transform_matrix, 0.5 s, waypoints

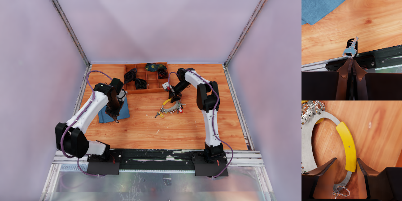R 386 -100 20, -31 64 -70, 92 38 -6, 33. L 187 237 149, 6 -2 -100, -30 -95 0, 2. Camera -167 19 944, 51 2 -86, 1 -100 -1
right matrix: -0.223 0.924 -0.310 0.386 0.666 0.377 0.644 -0.100 0.712 -0.063 -0.699 0.020; gripper: 0.033
left matrix: 0.952 -0.300 0.062 0.187 -0.300 -0.954 -0.019 0.237 0.064 -0.001 -0.998 0.149; gripper: 0.002

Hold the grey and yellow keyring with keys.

right matrix: -0.252 0.928 -0.275 0.391 0.662 0.372 0.650 -0.093 0.706 -0.019 -0.708 0.020; gripper: 0.034
left gripper: 0.000
